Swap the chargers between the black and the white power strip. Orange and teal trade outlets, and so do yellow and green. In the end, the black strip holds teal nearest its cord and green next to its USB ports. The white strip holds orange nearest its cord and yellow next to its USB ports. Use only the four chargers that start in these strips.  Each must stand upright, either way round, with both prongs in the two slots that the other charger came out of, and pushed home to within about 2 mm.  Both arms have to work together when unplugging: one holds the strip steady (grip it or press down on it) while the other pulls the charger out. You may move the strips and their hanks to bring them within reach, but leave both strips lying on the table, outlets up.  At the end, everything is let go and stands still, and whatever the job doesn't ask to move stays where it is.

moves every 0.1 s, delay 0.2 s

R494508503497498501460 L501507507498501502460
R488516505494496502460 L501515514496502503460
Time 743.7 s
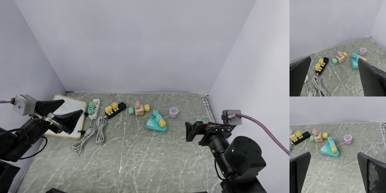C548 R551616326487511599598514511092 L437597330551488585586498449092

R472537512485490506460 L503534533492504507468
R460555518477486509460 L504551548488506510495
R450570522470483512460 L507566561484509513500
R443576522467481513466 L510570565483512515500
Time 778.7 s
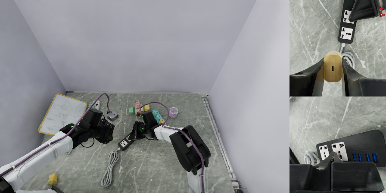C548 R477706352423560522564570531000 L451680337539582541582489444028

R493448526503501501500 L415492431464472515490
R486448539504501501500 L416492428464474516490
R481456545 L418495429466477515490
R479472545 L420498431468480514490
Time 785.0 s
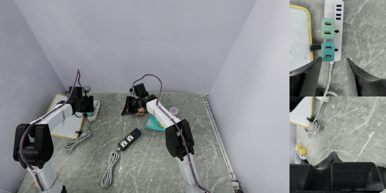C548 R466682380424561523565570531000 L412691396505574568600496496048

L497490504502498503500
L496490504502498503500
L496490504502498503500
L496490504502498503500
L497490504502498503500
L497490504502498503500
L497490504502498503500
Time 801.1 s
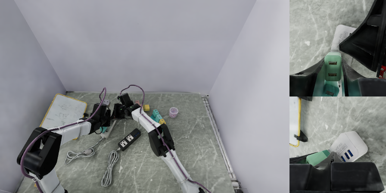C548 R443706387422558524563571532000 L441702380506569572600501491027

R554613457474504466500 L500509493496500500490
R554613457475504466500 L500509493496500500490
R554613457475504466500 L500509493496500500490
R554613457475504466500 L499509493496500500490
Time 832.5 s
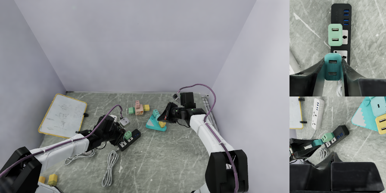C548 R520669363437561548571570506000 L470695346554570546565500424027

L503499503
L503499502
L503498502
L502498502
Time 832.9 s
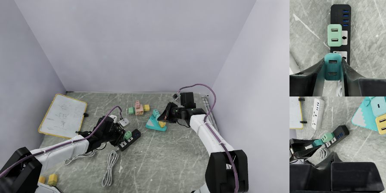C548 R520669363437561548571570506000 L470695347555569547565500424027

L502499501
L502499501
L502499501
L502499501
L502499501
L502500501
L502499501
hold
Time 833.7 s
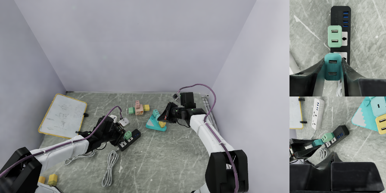C548 R520669363437561548571570506000 L471695347555568548565500424027

hold
L501501500
L501503500499500500490
L501506499498500501490
L500509499497499501490
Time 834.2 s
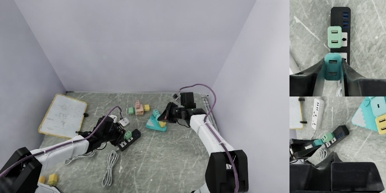C548 R520669363437561548571570506000 L471695347556568548565500424027

L500512499496499502490
L499516498496499502490
L499519498495499503490
L499522498494499503490
L499522497494499504490
L498521498494499503490
L496521495493499504490
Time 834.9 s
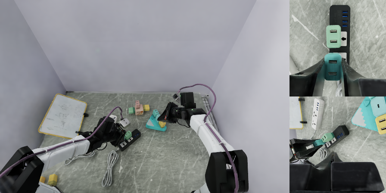C548 R520669363437561548571570506000 L471697347555570546565500424027

L493525492492499505490
L485537481487498509490
L478550471482498512490
L469562458477498517490
L460575446471498521490
L450585433466497525490
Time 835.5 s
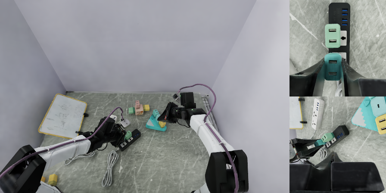C548 R520669363437561548571570506000 L471698347555570546565499424027

L441595420460497529490
L434600410457497532490
L427603400452497535490
L428602400452497535490
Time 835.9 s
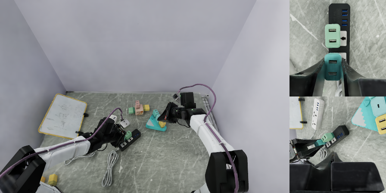C548 R520669363437561548571570506000 L471698347556569547565500424027

L428602401452497535490
L443585422462497528490
L459569444471497521490
L478542470484498511490
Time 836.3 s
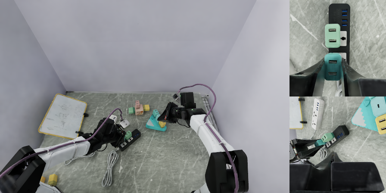C548 R520669363437561548571570506000 L471698346556568548565500424027

L497516497496498502490
L501513502498499501490
L503508507500499499490
L501511504499498500490
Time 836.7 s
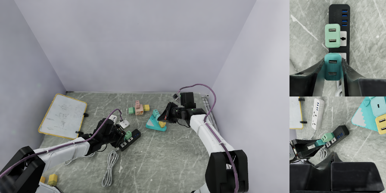C548 R520669363437561548571570506000 L471698347556567548565500424027

L500511503498498501490
L499512501497498501490
L499512500497498502490
L499512500497498502490
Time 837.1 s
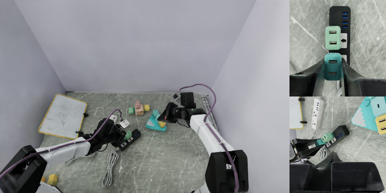C548 R520669363437561548571570506000 L472698347557566549565501424027

L499512500497499502490
L498512501497498502490
L498512501497498502490
L498512501497498501490
L498511501497498501490
L498511501497498501490
L498511501497498501490
L498511501497498502490
L498511501497498502490
L498510501498499501490
L499507501
L499506501
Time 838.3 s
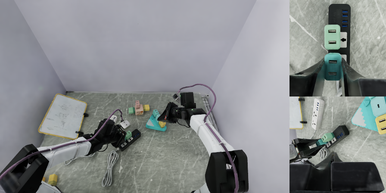C548 R520669363437561548571570506000 L472700347556567548565500424027

L498507501
L498507501
L498507501
L498507501
L498507501
L499506500
L499505500
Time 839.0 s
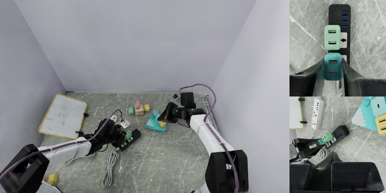C548 R520669363437561548571570506000 L472700347556567548565500424027

L499505499
L498505499
L498505498
L498505498
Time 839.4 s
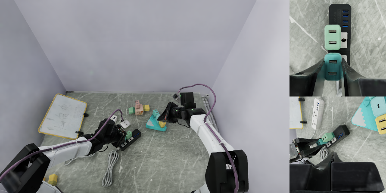C548 R520669363437561548571570506000 L472700348557567548565500424027

L495511494496499503490
L492517490493499505490
L483531478487499509490
L474546467481498514490
L464559452474498519490
L454573437467498524490
L443582422460498529490
L433591407454499533490
L425592396450499536490
L417594384446499539490
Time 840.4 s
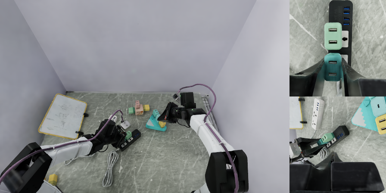C548 R520669363437561548571570506000 L471702347555569548565500424027

L418593384446499539490
L419592384446499539490
L436575409457500531490
L454559433467500523490
L475530464482501512490
L497502494496501502490
L500499499499501500490
L504492505502501498490
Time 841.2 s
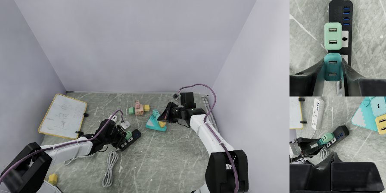C548 R520669363437561548571570506000 L471702347555569547565500424027

L503495503
L502497502500501500490
L502498502
L502498502
L502497502
L501497502
L501497502
L501497502
L502498502
L502497502
L501497502
L501497502
L501498502
L502498502
L501497502
L501497502
L502497502
L502497502
L501497502
L501498502
L501498502
L502497502
L502497502
L501497502
L502497502
L501497502
L501498502
L501498502500501500523
L502497502500501500523
L502497502500501500522
L501497502
L501497502
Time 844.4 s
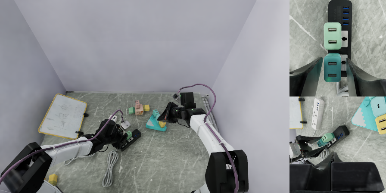C548 R520669363437561548571570506000 L472702347556569547565499424048

L501497502
L501497502
L499495499499500501500
L497493496497500502500
L496476496497500502500
L496460495497500502500
L487447490495497502500
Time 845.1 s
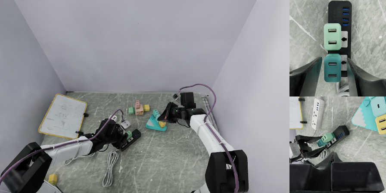C548 R520669363437561548571570506000 L471701347555570546565499424048

L477441483493494502500
L453457466483487505500
L433477451473481509500
L419493438464476511500
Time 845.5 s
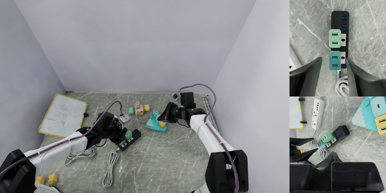C548 R520669363437561548571570506000 L469683346554570547567498426048

L414499430460474512500
L415498426458473511500
L416495423458473511500
L419493422458474510500
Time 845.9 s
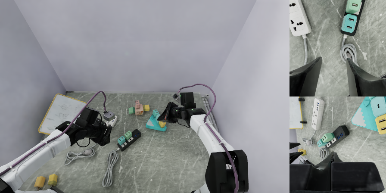C548 R520669363437561548571570506000 L444680335536587535584486448048

L421492419458475509500
L425496420459476508500
L429499421459479508500
L432515431462482508500
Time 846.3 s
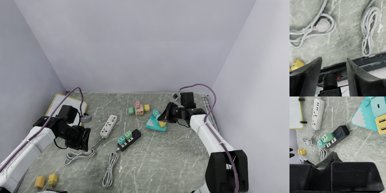C548 R520669363437561548571570506000 L418679320520597512597482483048

L433529440464484508500
L434544450468485508500
L435551457472486509500
L449547468479492508500
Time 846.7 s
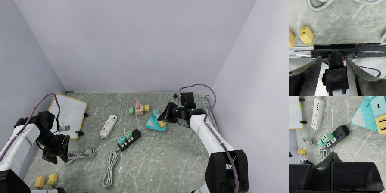C548 R520669363437561548571570506000 L397686307515598486598487514048

L462541475485496507500
L480528482490501505500
L491518485493502503500
L499506482492503500500
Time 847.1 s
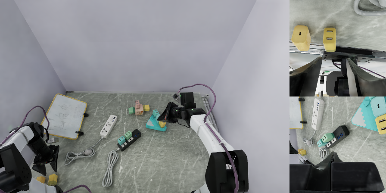C548 R520669363437561548571570506000 L383701302511596474596496526048

L504498477490502498500
L506495476489502497500
L506495476489502497500
L506495476489502497500
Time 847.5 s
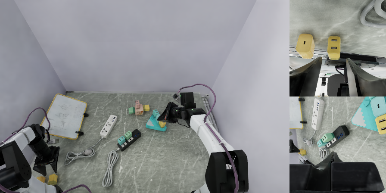C548 R520669363437561548571570506000 L382703303509596474597497525048

L506495476489502497500
L506495476489502497500
L506495476489501497500
L506495478490501497500
L505495484492501497500
L504495488494501498500
L504496490495501498500
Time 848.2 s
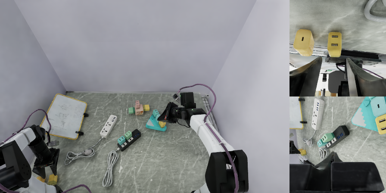C548 R520669363437561548571570506000 L383703299510595469597498525048

L504496490495500498500
L504496491496500498500
L504496491496500498500
L504496491496500498500
L504496491496500498500
L504496491496500498500
L503496491496500499500
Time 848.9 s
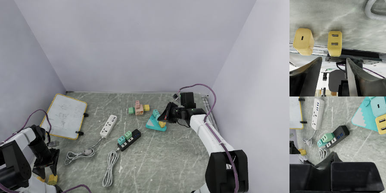C548 R520669363437561548571570506000 L383702299510594468597498524048

L502497493497500499500
L501498496
L500499498
hold
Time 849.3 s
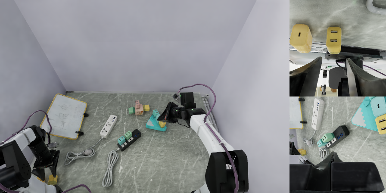C548 R520669363437561548571570506000 L383702297511593466597497525048

hold
L500502499
L500505498
L501512498
L500518499
L499523501
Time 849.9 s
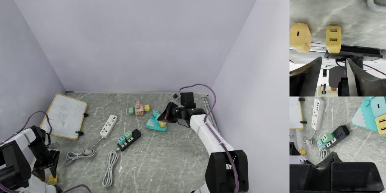C548 R520669363437561548571570506000 L384702295512593464597497525048

L497524504502500502500
L496522506503500502500
L495520507504500503500
L495516507504500503500
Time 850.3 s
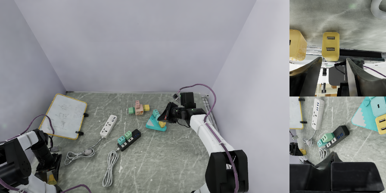C548 R520669363437561548571570506000 L385708294513592462597496525048

L495513507504500502500
L495509507503500502500
L496506506503500502500
L497504505
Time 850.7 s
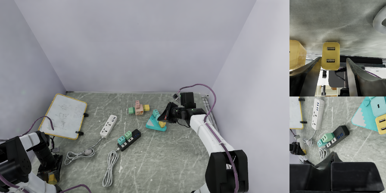C548 R520669363437561548571570506000 L385712294512592463597497525048

L497503505
L497503505
L497503505
L497502505
